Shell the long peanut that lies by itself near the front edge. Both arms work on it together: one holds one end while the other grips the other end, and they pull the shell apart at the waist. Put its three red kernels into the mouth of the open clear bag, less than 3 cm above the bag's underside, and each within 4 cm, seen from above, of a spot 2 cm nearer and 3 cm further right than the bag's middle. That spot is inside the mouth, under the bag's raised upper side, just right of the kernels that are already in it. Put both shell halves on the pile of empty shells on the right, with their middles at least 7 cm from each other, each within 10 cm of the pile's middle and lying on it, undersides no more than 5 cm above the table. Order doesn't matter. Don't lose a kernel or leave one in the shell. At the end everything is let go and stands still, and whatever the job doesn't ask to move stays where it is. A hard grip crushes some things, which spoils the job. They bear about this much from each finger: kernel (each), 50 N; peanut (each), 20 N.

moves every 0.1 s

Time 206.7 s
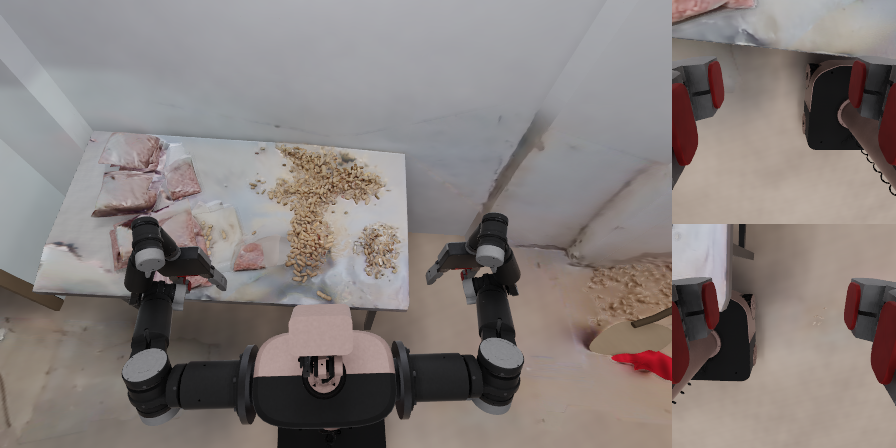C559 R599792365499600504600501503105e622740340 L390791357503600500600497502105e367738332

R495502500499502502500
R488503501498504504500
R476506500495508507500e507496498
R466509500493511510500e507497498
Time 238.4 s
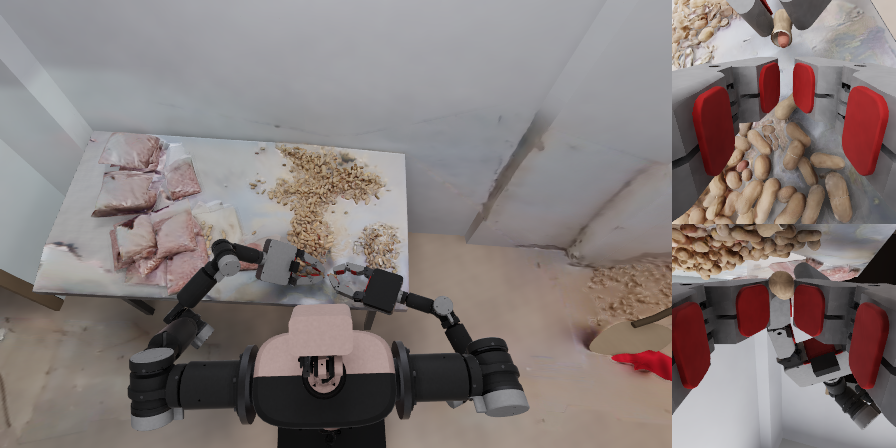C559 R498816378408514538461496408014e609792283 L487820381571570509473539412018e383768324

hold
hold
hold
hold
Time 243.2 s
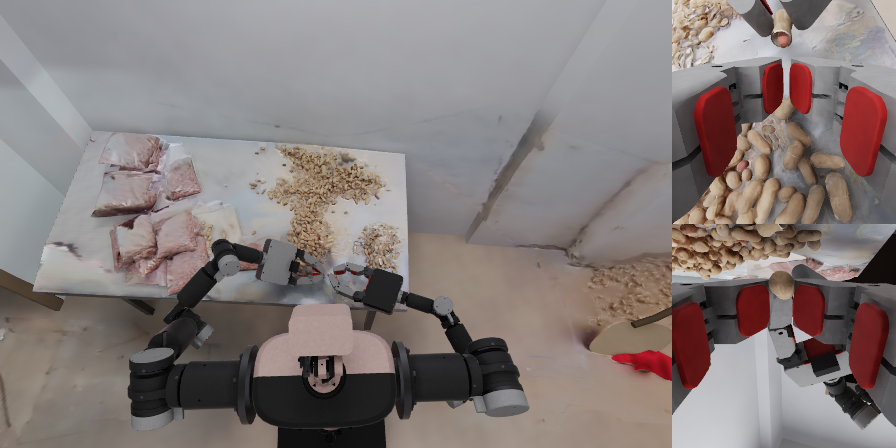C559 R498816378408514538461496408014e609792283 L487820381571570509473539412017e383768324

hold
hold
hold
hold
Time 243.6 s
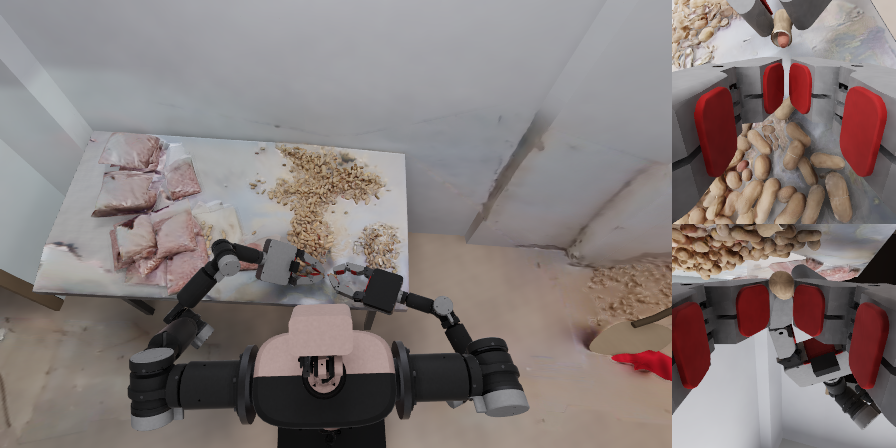C559 R498816378408514538461496408014e609792283 L487820381571570509473539412017e383768324

hold
hold
hold
hold
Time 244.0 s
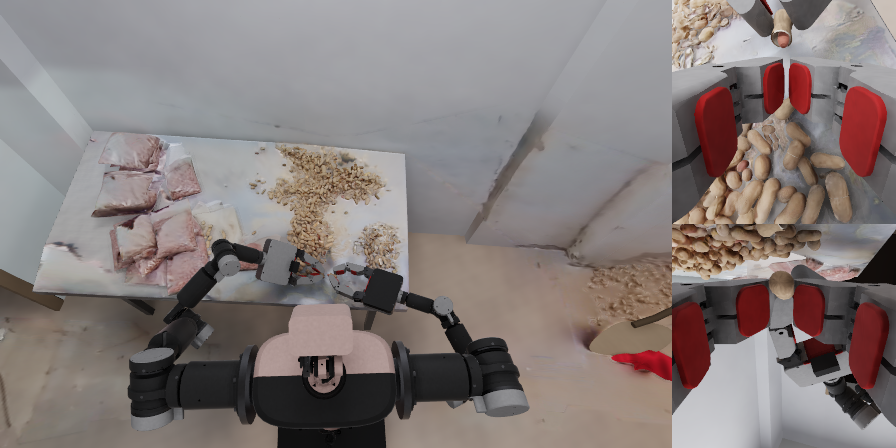C559 R498816378408514538461496408014e609792283 L487820381571570509473539412017e383768324

hold
hold
hold
hold
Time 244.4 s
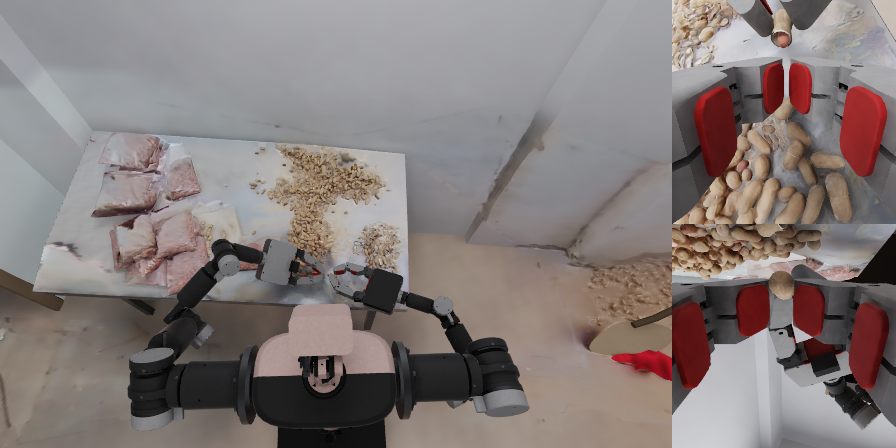C559 R498816378408514538461496408014e609792283 L487820381571570509473539412018e383768324

hold
hold
hold
hold
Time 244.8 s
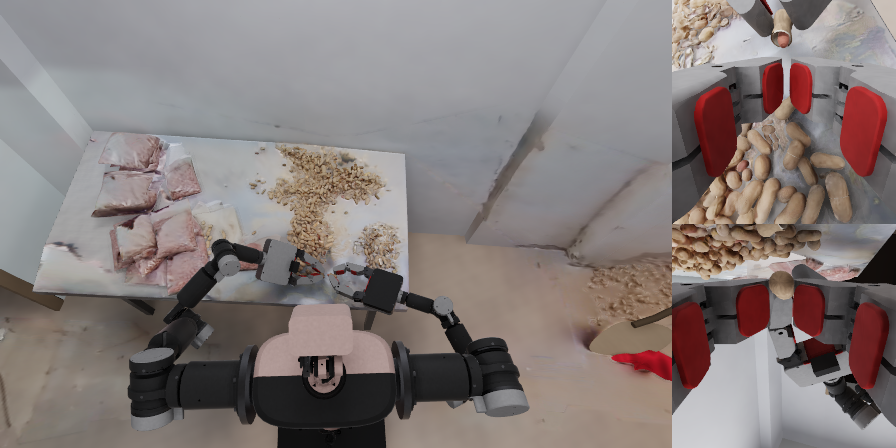C559 R498816378408514538461496408014e609792283 L487820381571570509473539412018e383768324

hold
hold
hold
hold
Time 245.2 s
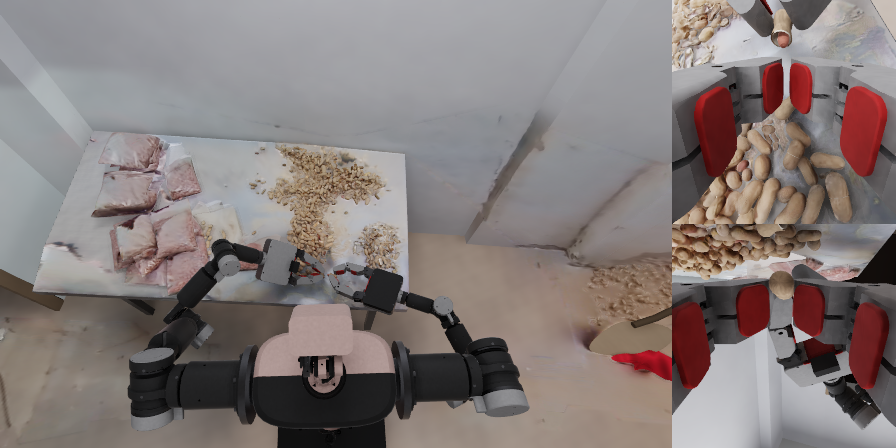C559 R498816378408514538461496408014e609792283 L487820381571570509473539412018e383768324

hold
hold
hold
hold
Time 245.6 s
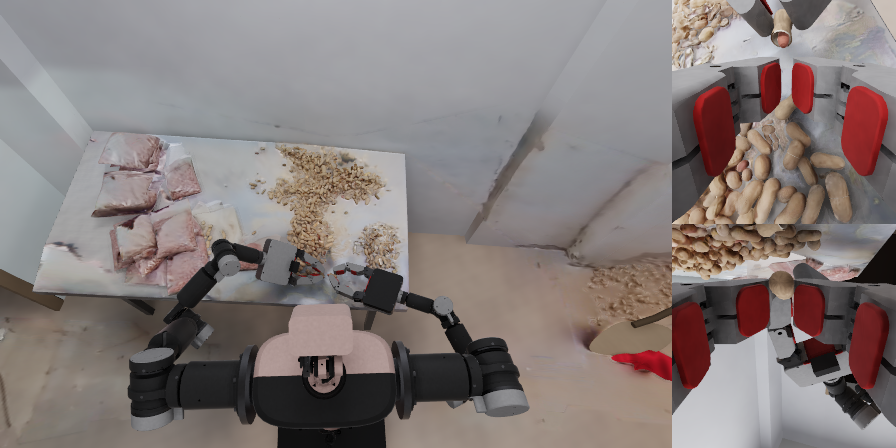C559 R498816378408514538461496408014e609792283 L487820381571570509473539412019e383768324

hold
hold
hold
hold
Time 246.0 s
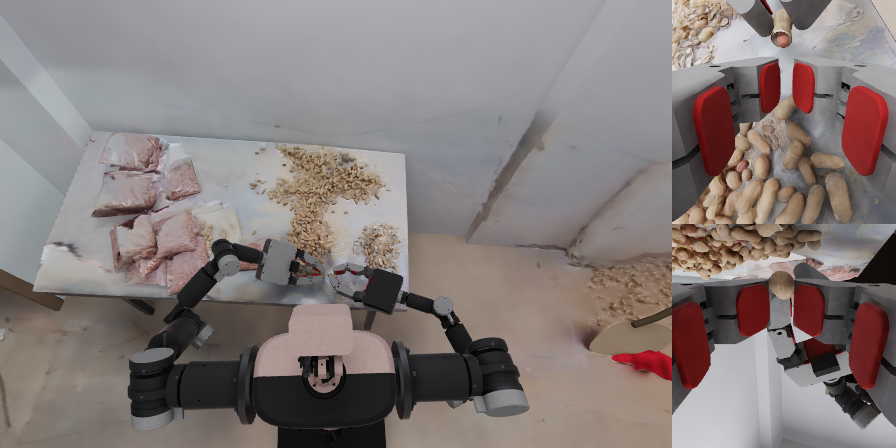C559 R498816378408514538461496408014e609792283 L487820381571570509473539412019e383768324

hold
hold
hold
hold
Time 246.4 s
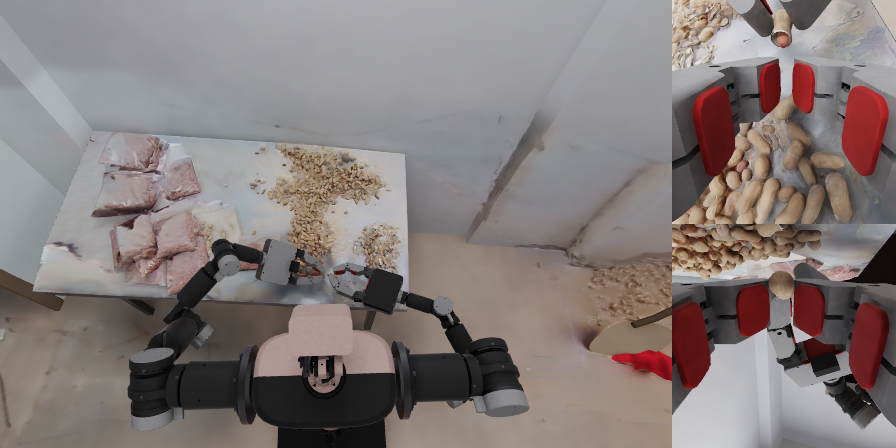C559 R498816378408514538461496408014e609792283 L487820381571570509473539412020e383768324

hold
hold
hold
hold
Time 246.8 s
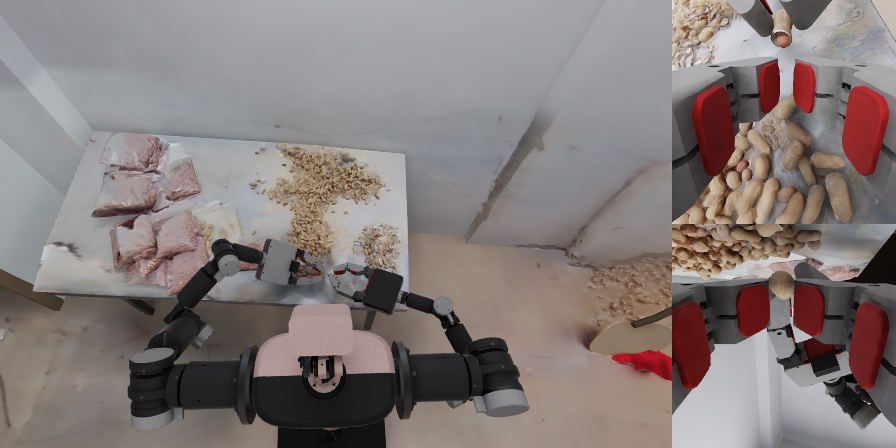C559 R498816378408514538461496408014e609792283 L487820381571570509473539412020e383768324

hold
hold
hold
hold
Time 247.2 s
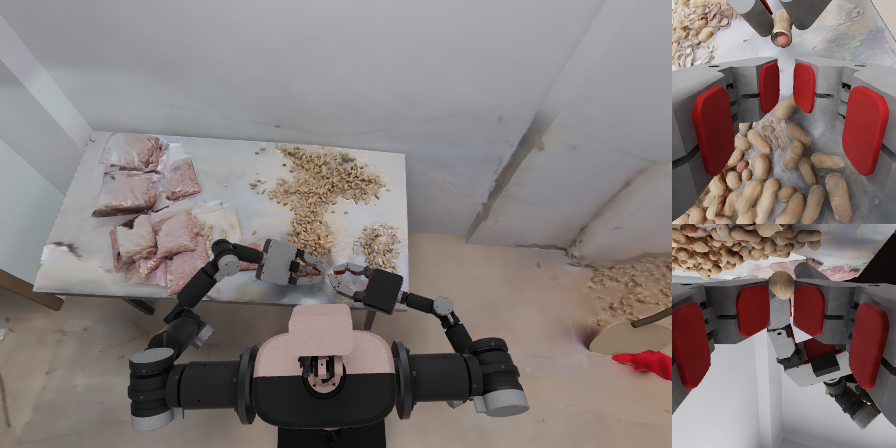C559 R498816378408514538461496408014e609792283 L487820381571570509473539412020e383768324

hold
hold
hold
hold
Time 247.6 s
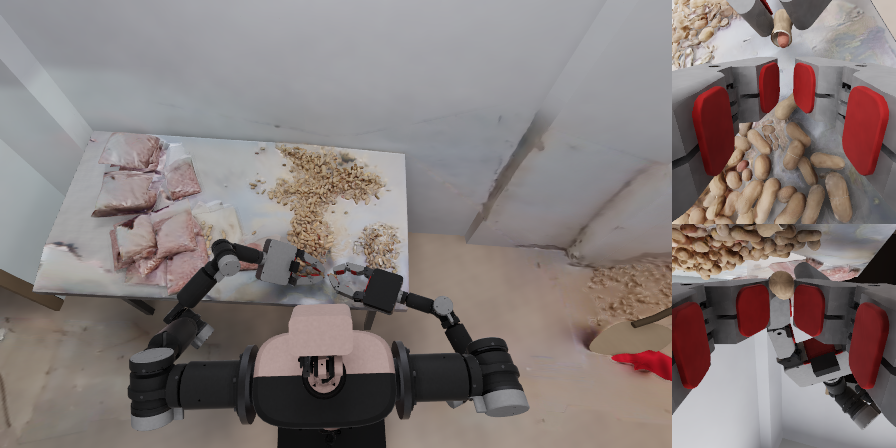C559 R498816378408514538461496408014e609792283 L487820381571570509473539412020e383768324

hold
hold
hold
hold
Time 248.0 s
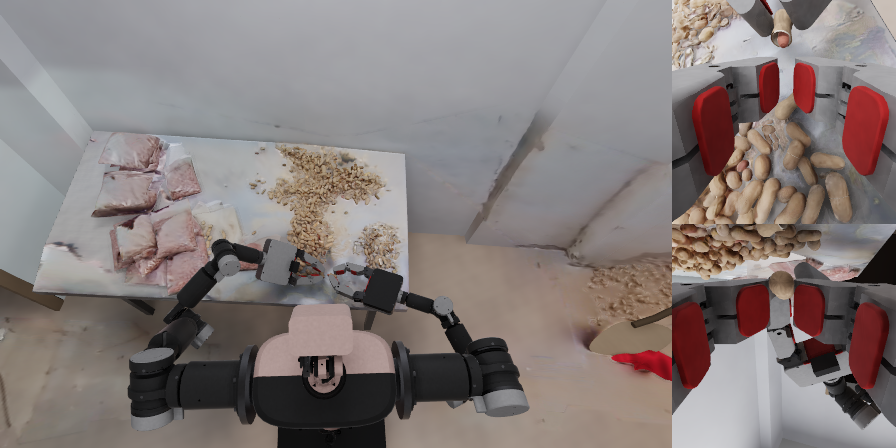C559 R498816378408514538461496408014e609792283 L487820381571570509473539412019e383768324

hold
hold
hold
hold
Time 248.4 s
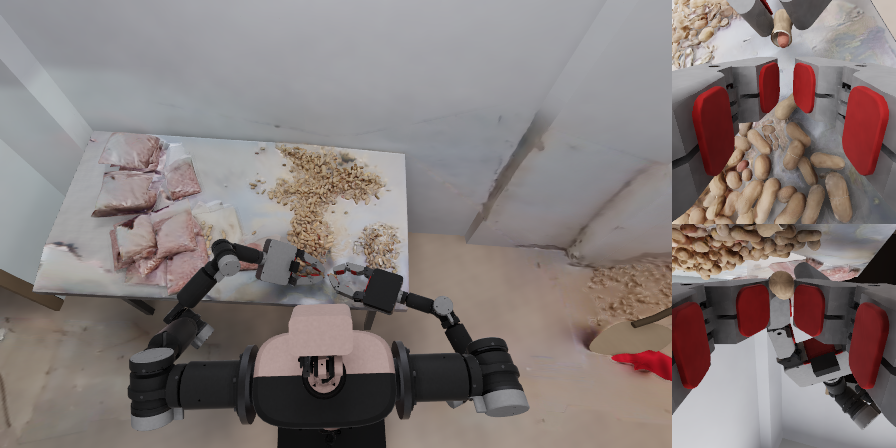C559 R498816378408514538461496408014e609792283 L487820381571570509473539412019e383768324

hold
hold
hold
hold
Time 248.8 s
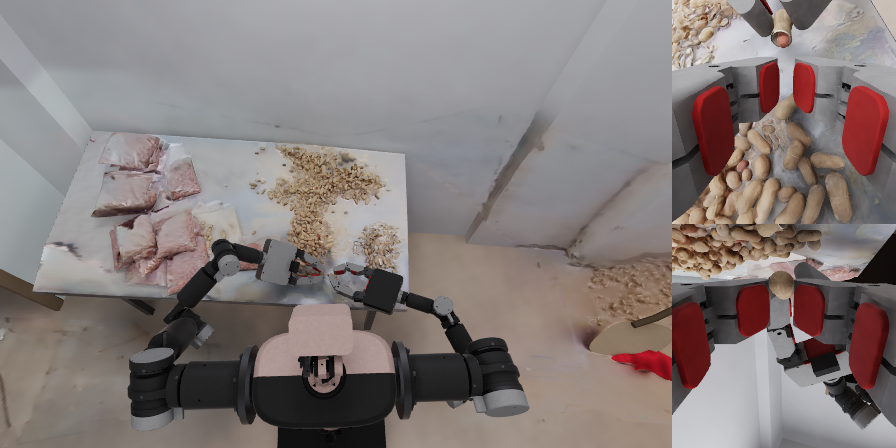C559 R498816378408514538461496408014e609792283 L487820381571570509473539412019e383768324

hold
hold
hold
hold
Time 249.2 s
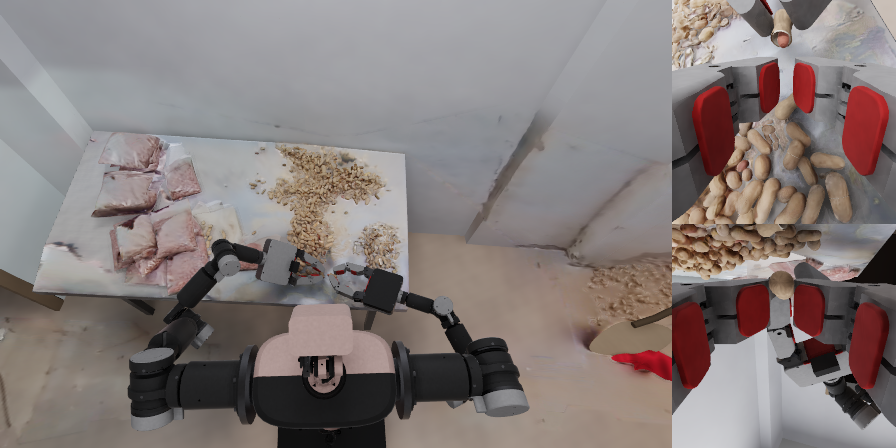C559 R498816378408514538461496408014e609792283 L487820381571570509473539412019e383768324

hold
hold
hold
hold
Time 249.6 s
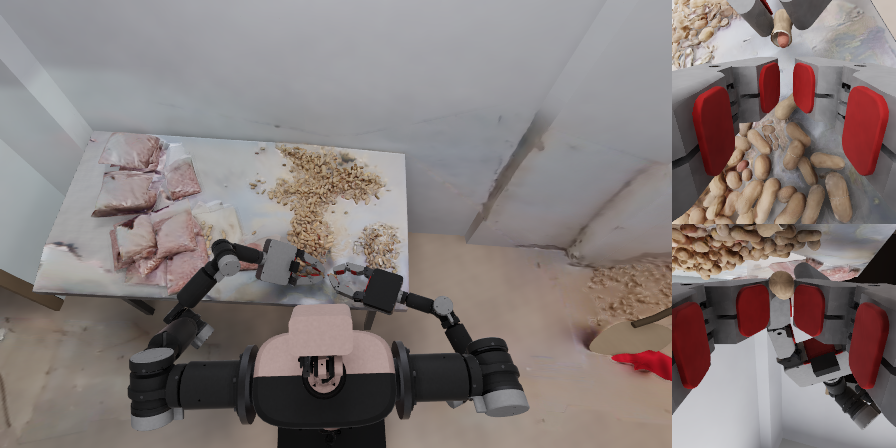C559 R498816378408514538461496408014e609792283 L487820381571570509473539412019e383768324

hold
hold
hold
hold
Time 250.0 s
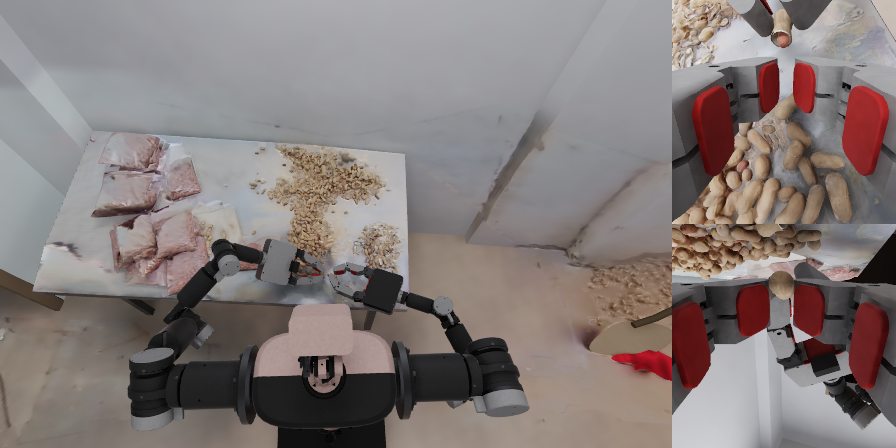C559 R498816378408514538461496408014e609792283 L487820381571570509473539412019e383768324

hold
hold
hold
hold
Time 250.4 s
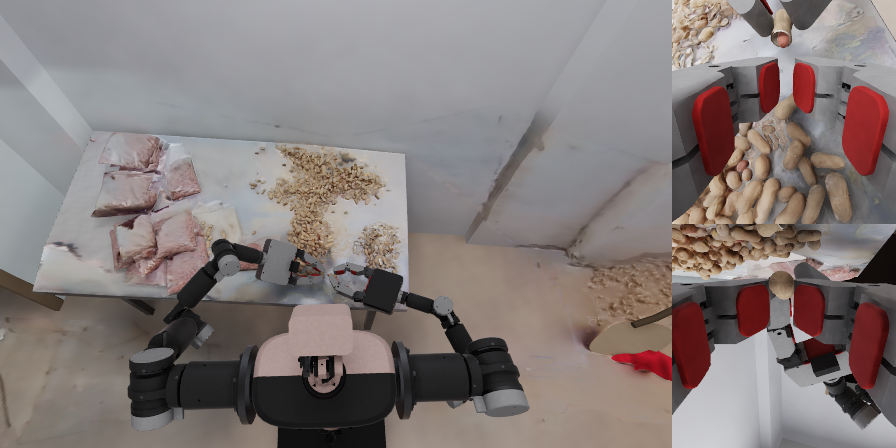C559 R498816378408514538461496408014e609792283 L487820381571570509473539412019e383768324

hold
hold
hold
hold
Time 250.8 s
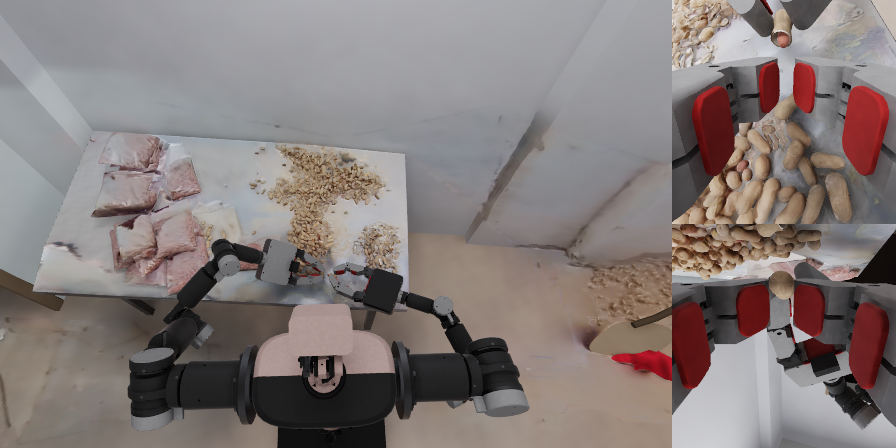C559 R498816378408514538461496408014e609792283 L487820381571570509473539412019e383768324

hold
hold
hold
hold
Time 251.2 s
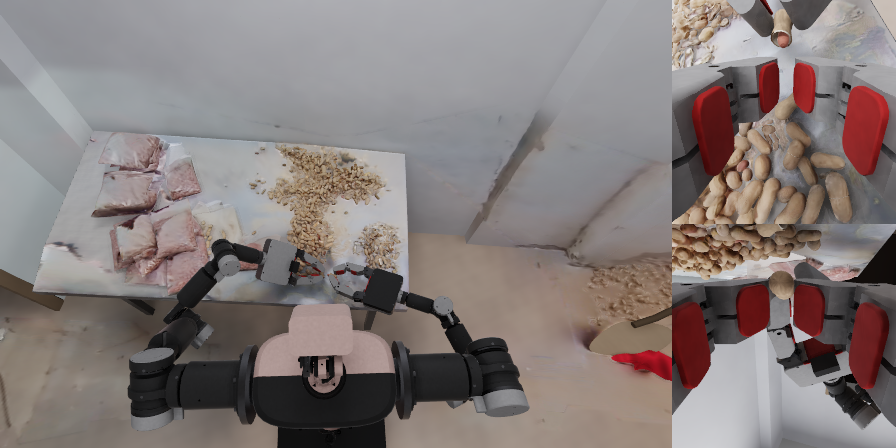C559 R498816378408514538461496408014e609792283 L487820381571570509473539412020e383768324

hold
hold
hold
hold
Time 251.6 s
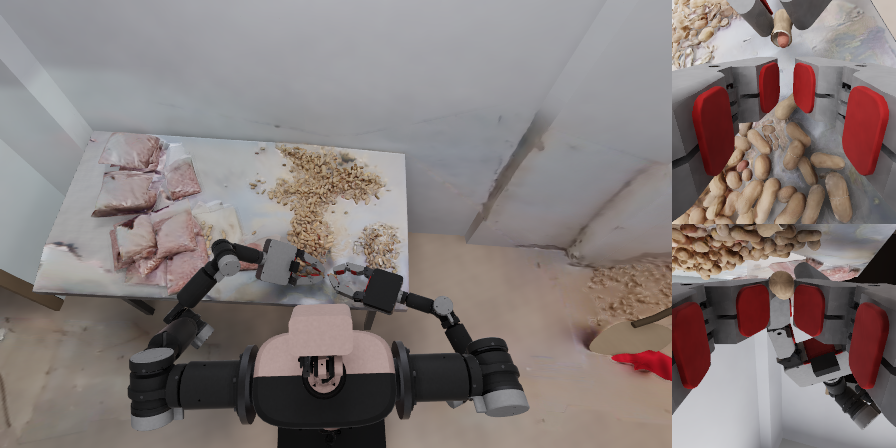C559 R498816378408514538461496408014e609792283 L487820381571570509473539412020e383768324

hold
hold
hold
hold
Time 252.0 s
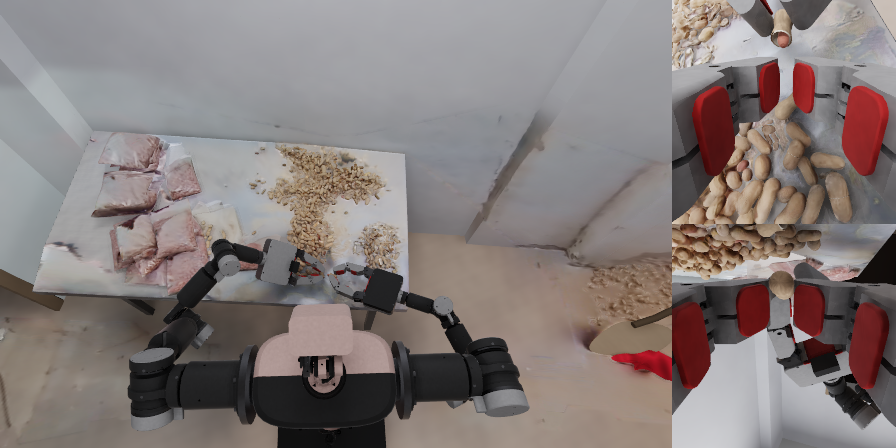C559 R498816378408514538461496408014e609792283 L487820381571570509473539412018e383768324

hold
hold
hold
hold
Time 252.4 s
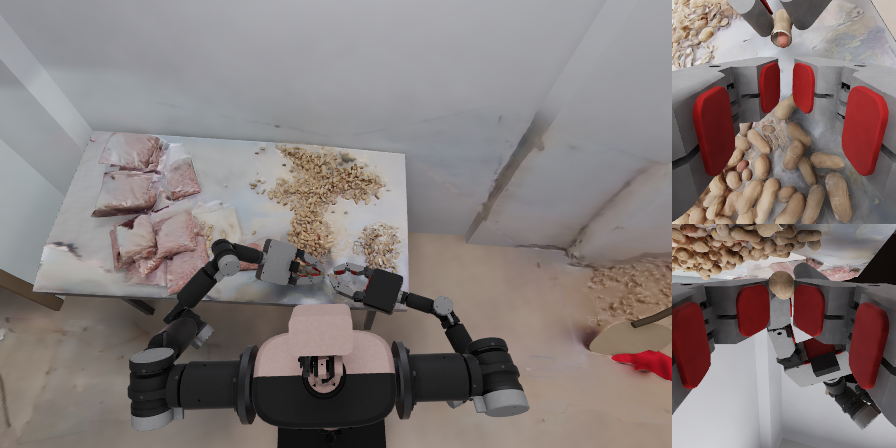C559 R498816378408514538461496408014e609792283 L487820381571570509473539412018e383768324

hold
hold
hold
hold
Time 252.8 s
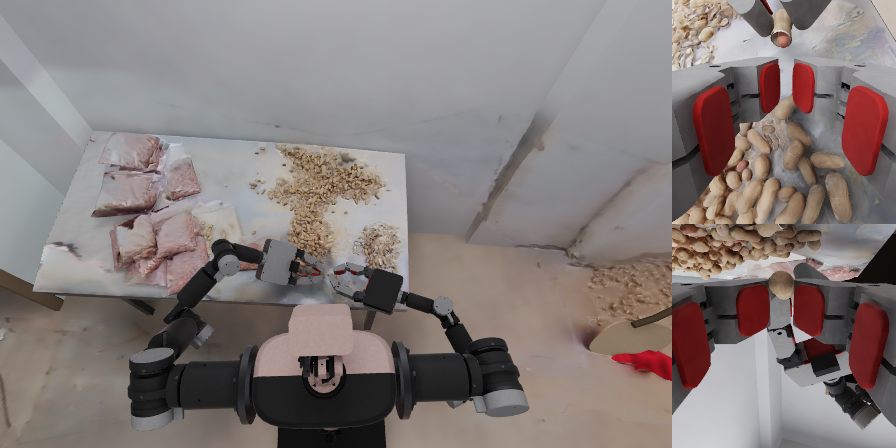C559 R498816378408514538461496408014e609791283 L487820381571570509473539412018e383768324

R504500499 L499500500498497500500
R509499498 L499499500495494500500
R517498495 L498497500490489499507
R524498492 L497497500486484499500
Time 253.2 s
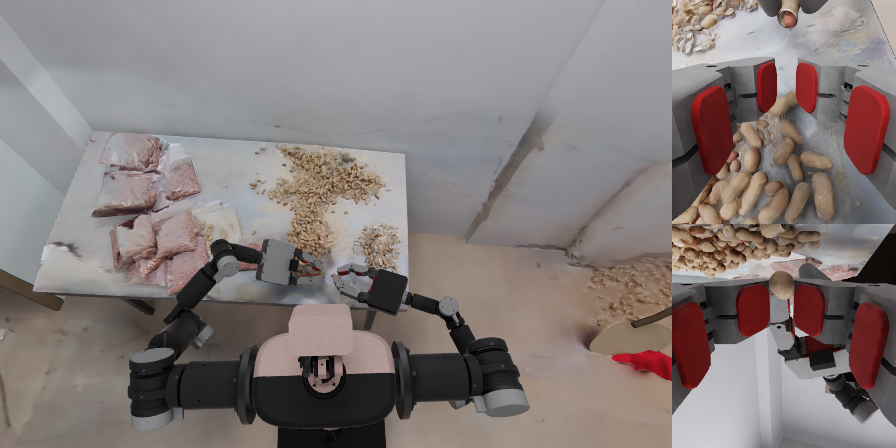C559 R501815377408514538462495408014e611791281 L486820381571570510482532407023e383768324

R527498492 L496497500485482500505
R528498492 L496497500485482500506
R528498491 L496497500485482499500
R527498492 L496496500484482499505
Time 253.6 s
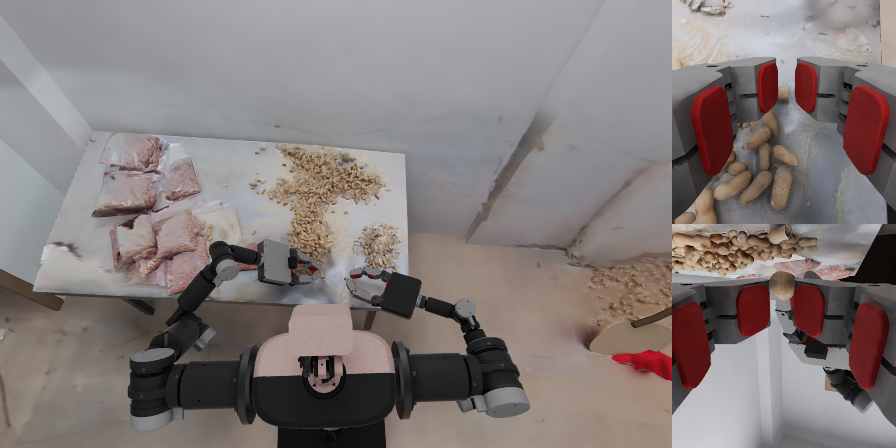C559 R515814373408514537462495408014e618789277 L484819381568572512513505401026e385770323

R520498494 L496497500484482500513
R513499496 L497496500485482500500
R506500498 L498497500484481501512
L500498500483479502515
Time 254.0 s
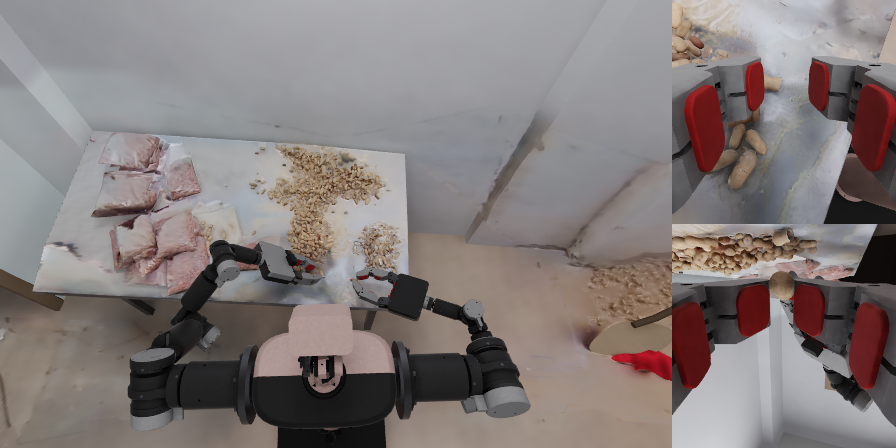C559 R519814372408514538461495408014e621787275 L482818381564576513542480411042e389770324

L503499501484478503520
L504502500483477505521
L506501500483477506523
L506501500483477506517
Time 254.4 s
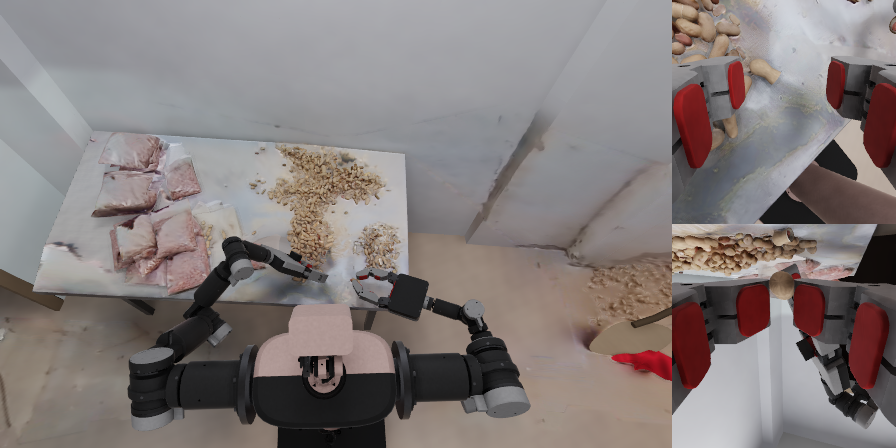C559 R519814372408514538461496408014e621787275 L483818381555582514568465435072e398767327

L506501501482477506523
L506501501483477506517
L506501501484476506516
L506502500486476505510
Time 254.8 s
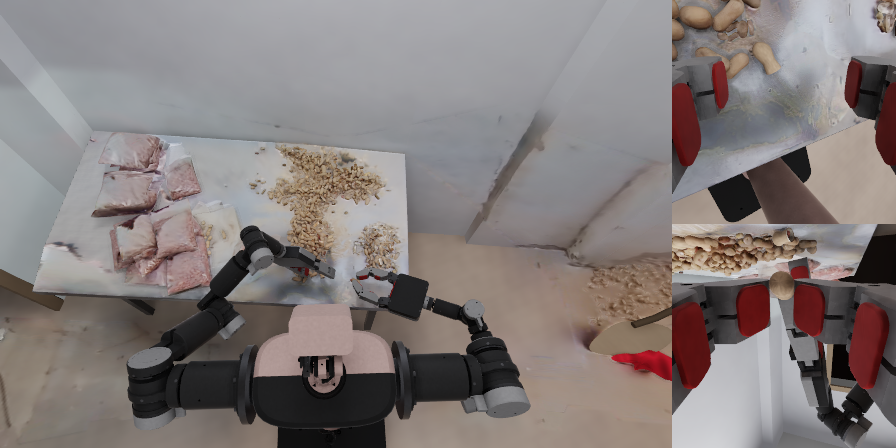C559 R519814372408514538461496408014e621787275 L486820381543590508589460480103e411758331

L506504500488476505505
L507506500490476505500e513486504
L506507500492476505500e510485505
L504507500492477506500
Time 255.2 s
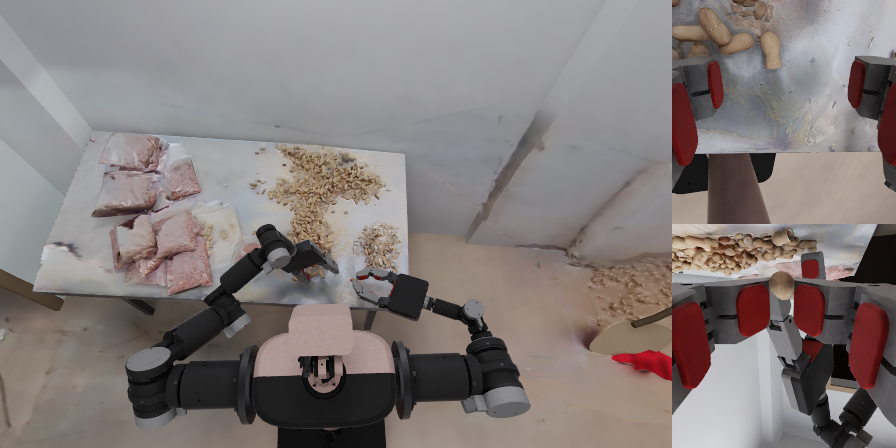C559 R519814372408514538461496408014e621787275 L488822381535594508592465516106e417753333

L504505500494484504500
L504502500497490502500
L502501500499495501500e497493504
Le494495505
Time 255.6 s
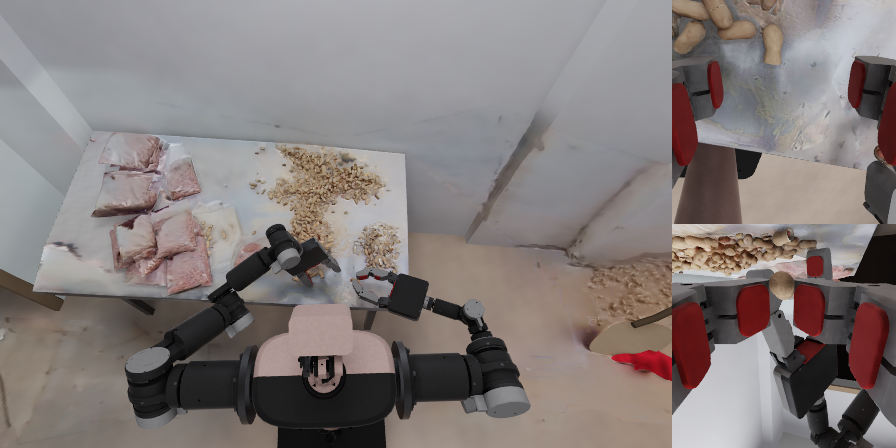C559 R519814372408514538461496408014e621787275 L489824381529595507589470534106e420749333

L497500501
hold
hold
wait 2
L500501500500500501492
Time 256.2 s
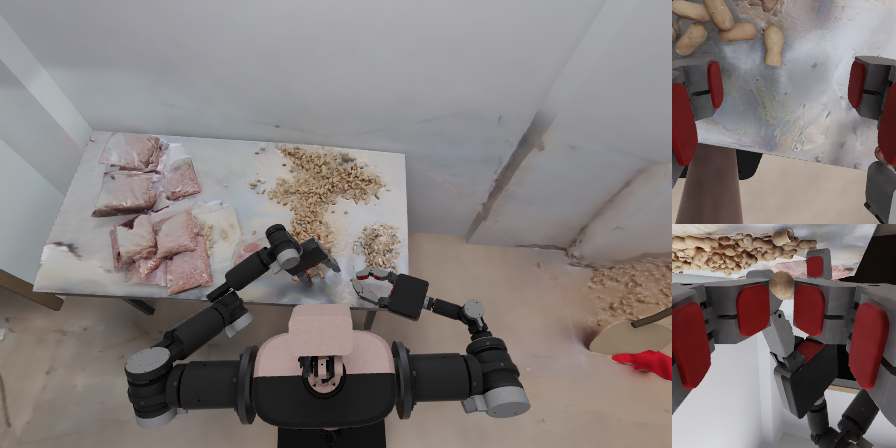C559 R519814372408514538461496408014e621787275 L489824381529595507589470534100e420748334

L500502501500500501492
L499503501501500502485
L498504501501501504482e499490505
L499504501501501504488e500487505
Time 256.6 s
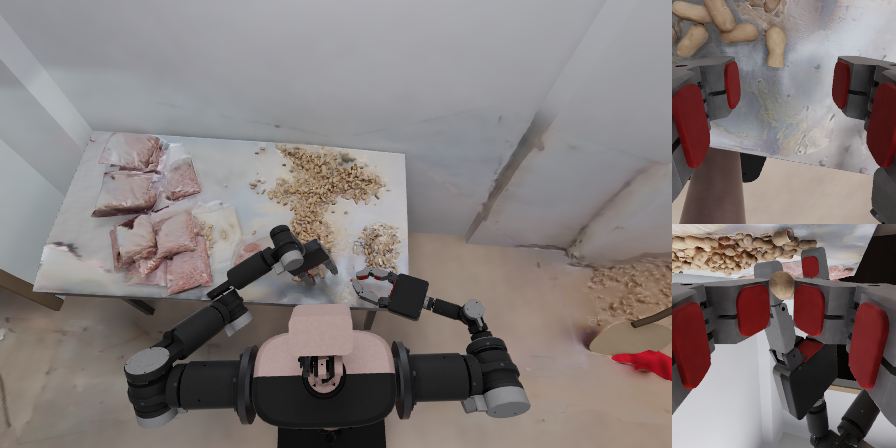C559 R519814372408514538461496408014e621787275 L489825381526596508591473533071e421746334

L497503504502501504481
L499504502501501503487
L499505501501500502489
L499507501
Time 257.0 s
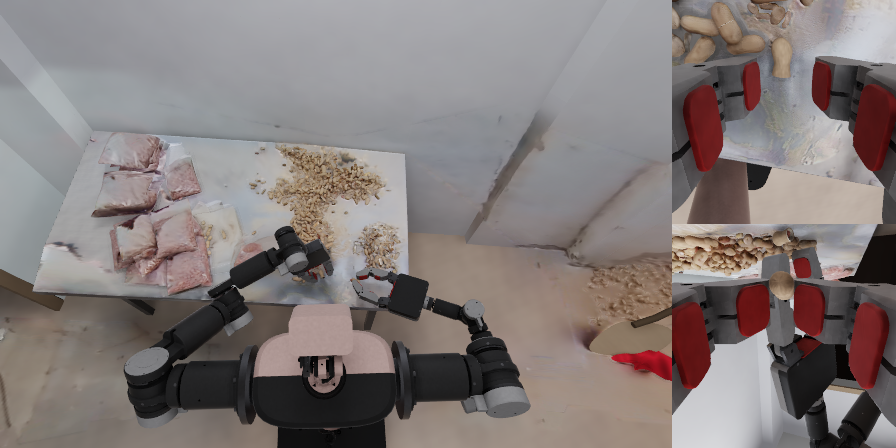C559 R519814372408514538461496408014e621787275 L488827383522597510592476532049e422744335

L500508501500500501494
L500509500500501501495
L500509500500501500508
L500507500500500500495
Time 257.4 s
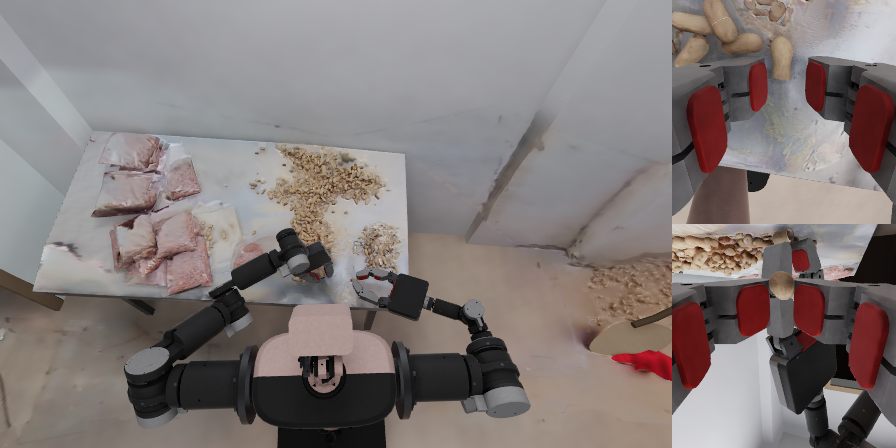C559 R519814372408514538461496408014e621787275 L489830383522597509592476532037e422745334

L499505500
L500504500500500500506
L500503500500500500494
L500502500500500501496
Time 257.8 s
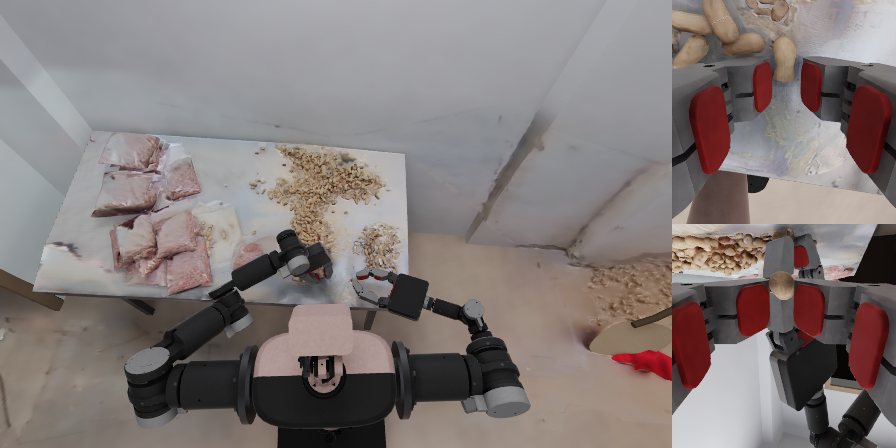C559 R519814372408514538461496408014e621787275 L488832383521597509592477532027e422746334

hold
L500500500
L500501500
L500501500
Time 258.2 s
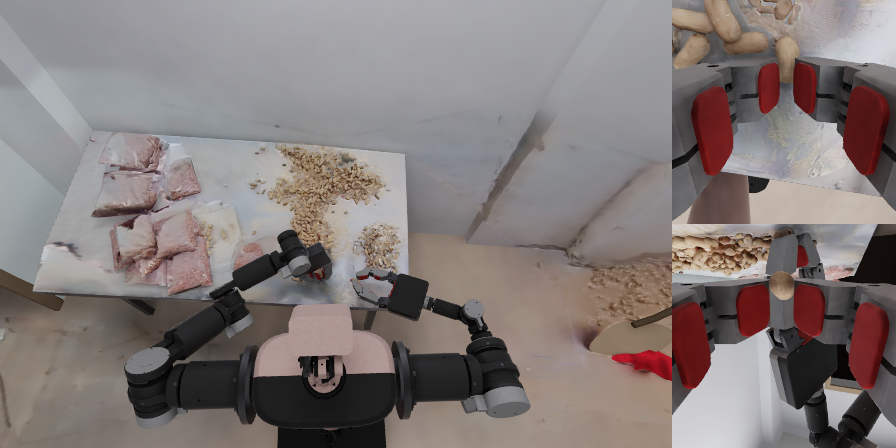C559 R519814372408514538461496408014e621787275 L488833382521597509592477532021e422746334

L500500499
L500498497
L501497495
L501497489
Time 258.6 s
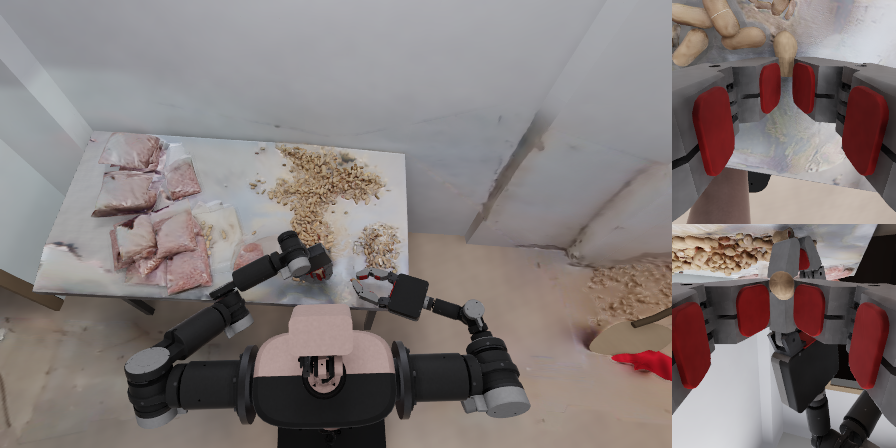C559 R519814372408514538461496408014e621787275 L489831381521597510592477532020e422747334

L499497485
L499499488
L499500491
L499500495
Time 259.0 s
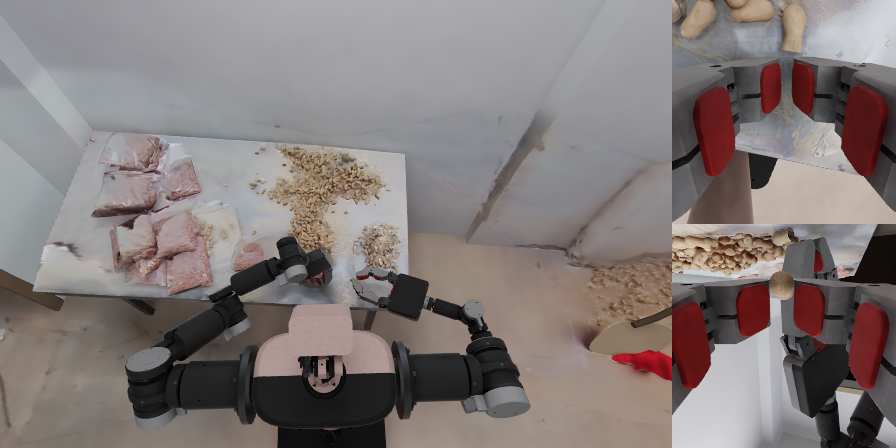C559 R519814372408514538461496408014e621787275 L489830377521597510592477532018e421750333

hold
hold
hold
hold
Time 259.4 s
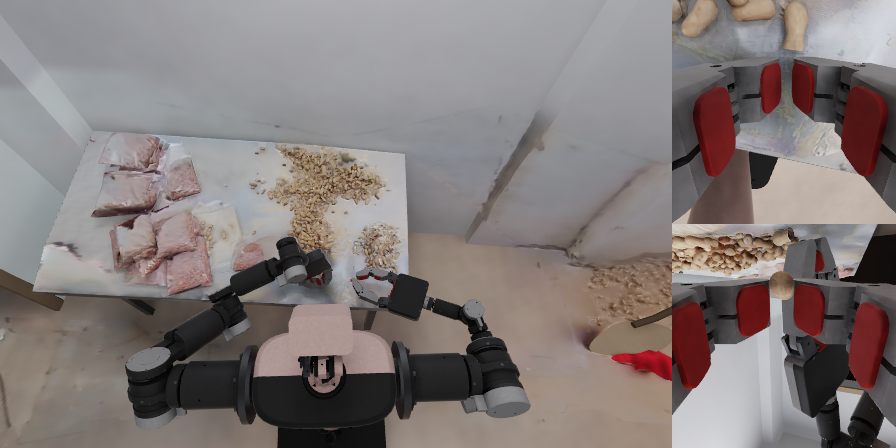C559 R519814372408514538461496408014e621787275 L488831376521597510592477532020e421751333

hold
hold
hold
hold
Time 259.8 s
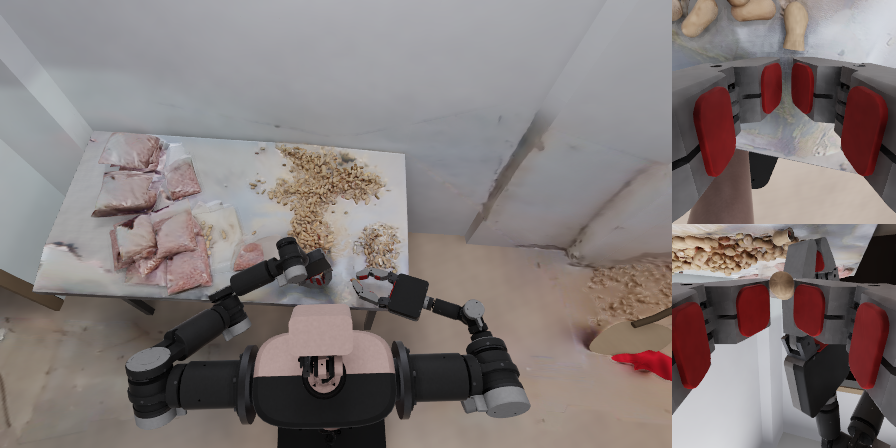C559 R519814372408514538461496408014e621787275 L488831376521597510592477532020e421751333

hold
hold
hold
hold
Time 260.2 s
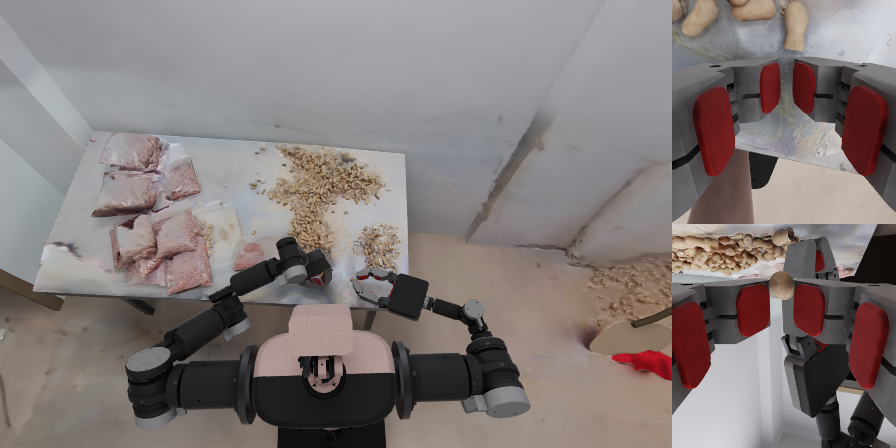C559 R519814372408514538461496408014e621787275 L488831376521597510592477532021e421751333

hold
hold
hold
hold
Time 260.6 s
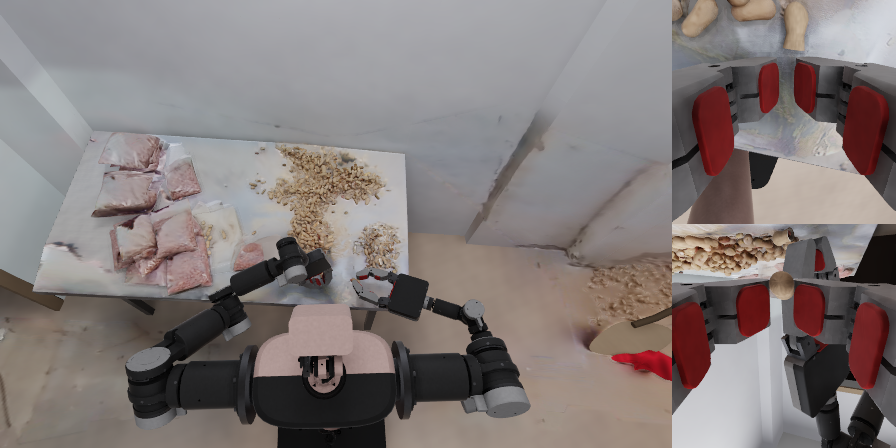C559 R519814372408514538461496408014e621787275 L488831376521597510592477532022e421751333

hold
hold
hold
hold
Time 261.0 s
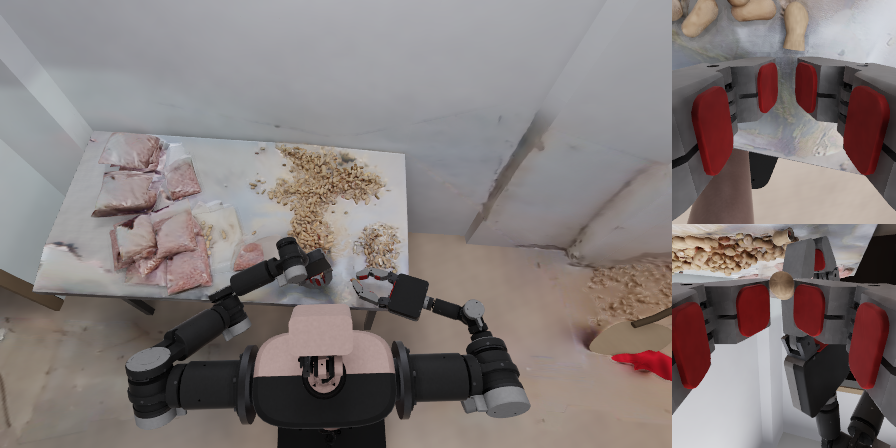C559 R519814372408514538461496408014e621787275 L488831376521597510592477532022e421751333

hold
hold
hold
hold
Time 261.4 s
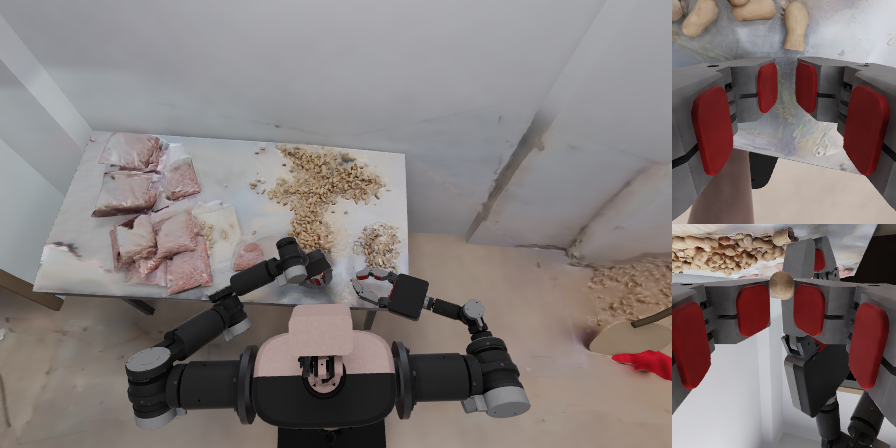C559 R519814372408514538461496408014e621787275 L488831376521597510592477532022e421751333

hold
hold
hold
hold
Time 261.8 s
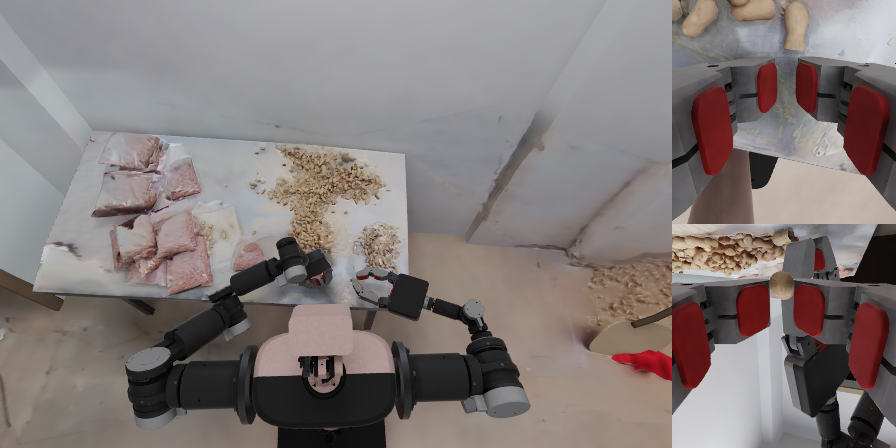C559 R519814372408514538461496408014e621787275 L488831376521597510592477532023e421751333

hold
hold
hold
hold
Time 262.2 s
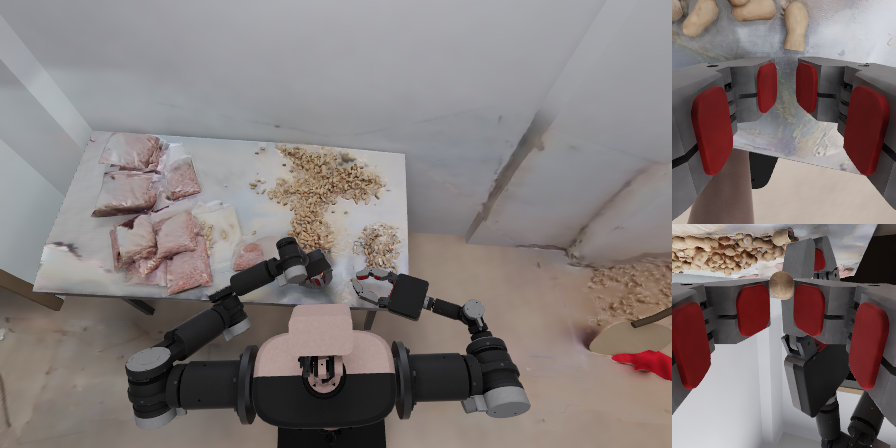C559 R519814372408514538461496408014e621787275 L488831376521597510592477532023e421751333

hold
hold
hold
hold
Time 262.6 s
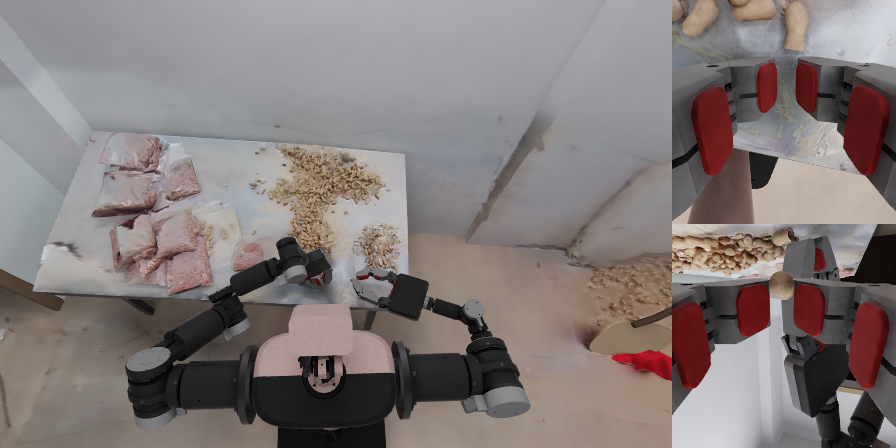C559 R519814372408514538461496408014e621787275 L488831376521597510592477532022e421751333

hold
hold
hold
hold
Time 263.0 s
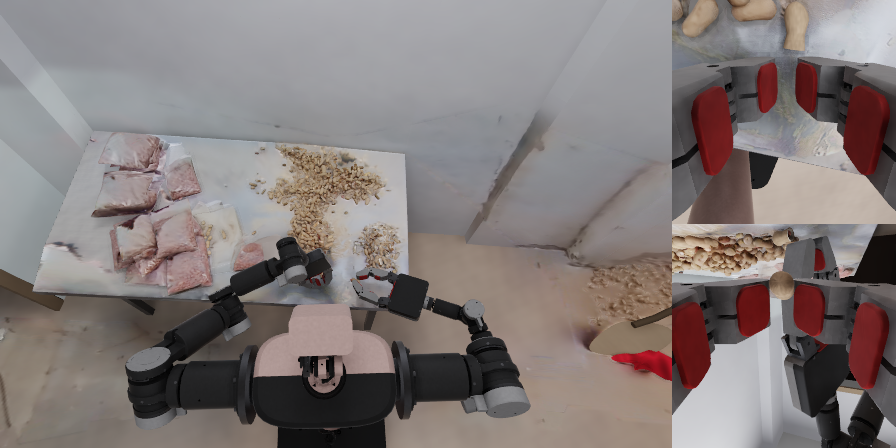C559 R519814372408514538461496408014e621787275 L488831376521597510592477532022e421751333

hold
hold
hold
hold
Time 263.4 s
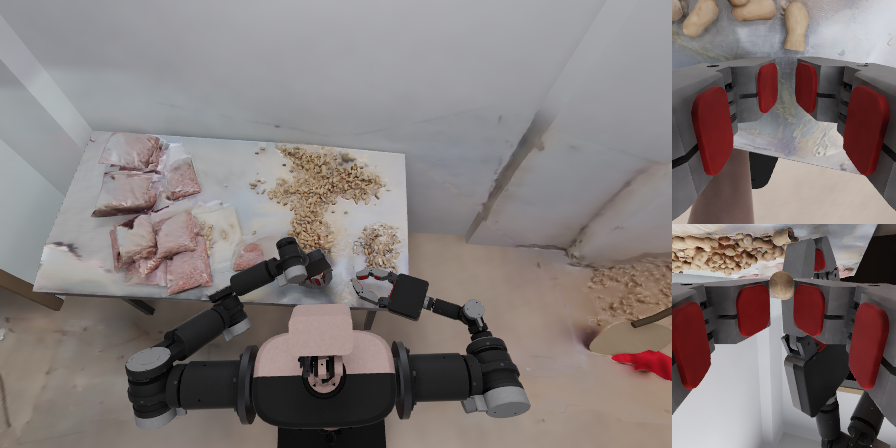C559 R519814372408514538461496408014e621787275 L488831376521597510592477532022e421751333

hold
hold
hold
hold
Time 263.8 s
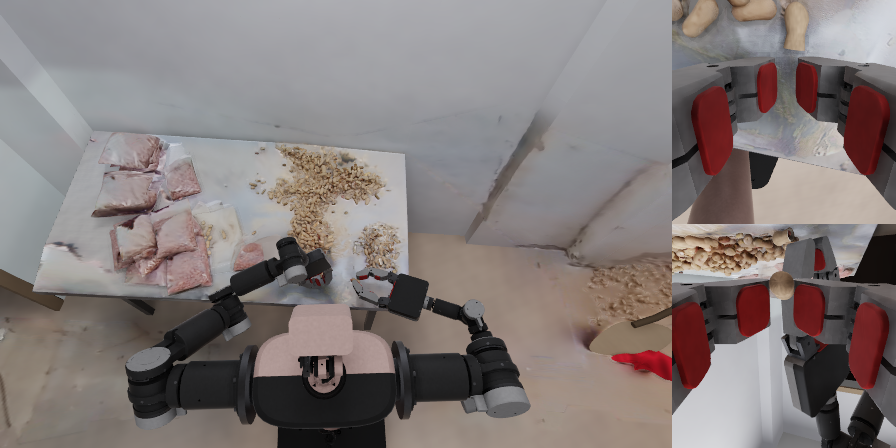C559 R519814372408514538461496408014e621787275 L488831376521597510592477532022e421751333

hold
hold
hold
hold
